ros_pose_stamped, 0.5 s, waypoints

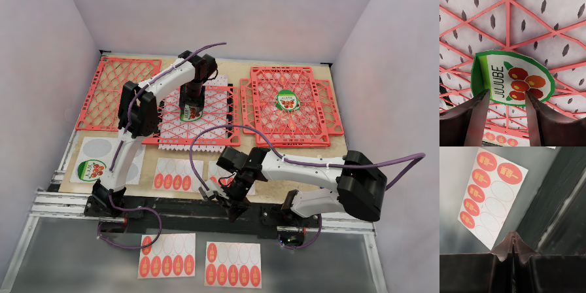R -32 -95 87, -67 40 -63, 74 44 -51, 0. L 390 82 63, 13 19 -97, 5 -98 -19, 44. Camera -180 -47 867, 46 0 -89, 5 -100 2
right_pose: {position: {x: -0.0322, y: -0.0945, z: 0.0874}, orientation: {x: -0.529, y: -0.731, z: 0.036, w: 0.430}}
right_gripper: {position: 0.0000}
left_pose: {position: {x: 0.3902, y: 0.0818, z: 0.0629}, orientation: {x: -0.993, y: -0.018, z: -0.069, w: 0.097}}
left_gripper: {position: 0.0443}

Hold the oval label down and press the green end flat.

right_pose: {position: {x: -0.0325, y: -0.0941, z: 0.0877}, orientation: {x: -0.530, y: -0.731, z: 0.035, w: 0.428}}
left_pose: {position: {x: 0.3980, y: 0.0907, z: 0.0465}, orientation: {x: -0.994, y: -0.018, z: -0.091, w: 0.057}}
left_gripper: {position: 0.0753}
